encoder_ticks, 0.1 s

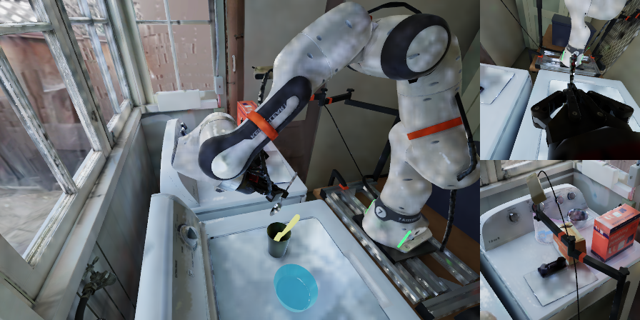R joints -18 25 10 -103 -7 71 -12, 371 -82 224, -85 5 -53, -3 99 15, 6. Camera 619 348 665, -21 -81 -55, -97 25 0
1842,2332,2162,871,1970,2858,1908,6

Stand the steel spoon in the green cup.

1887,2362,2160,886,1993,2795,2037,0
